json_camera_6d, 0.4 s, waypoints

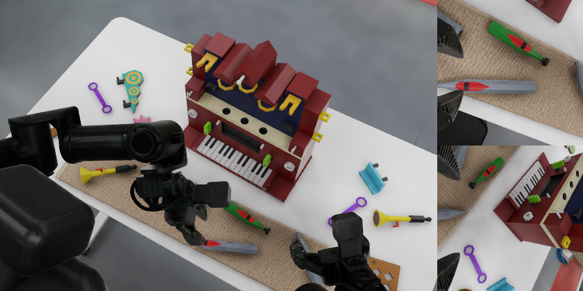R 219 195 1078, -12 -27 96, 99 -15 8, 96. L -39 203 1187, 31 49 81, -7 86 -50, 48. Camera 1204, 0 -49 -87
{"right": {"position": [0.219, 0.195, 1.078], "rotation": [-0.121, -0.952, -0.280, 0.986, -0.149, 0.081], "gripper": 0.096}, "left": {"position": [-0.039, 0.203, 1.187], "rotation": [0.948, -0.094, -0.305, -0.074, 0.865, -0.497], "gripper": 0.048}}

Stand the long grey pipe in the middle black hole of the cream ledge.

{"right": {"position": [0.219, 0.195, 1.079], "rotation": [-0.121, -0.953, -0.280, 0.986, -0.149, 0.081], "gripper": 0.096}, "left": {"position": [-0.011, 0.228, 1.183], "rotation": [0.959, -0.028, -0.281, -0.114, 0.871, -0.479], "gripper": 0.042}}
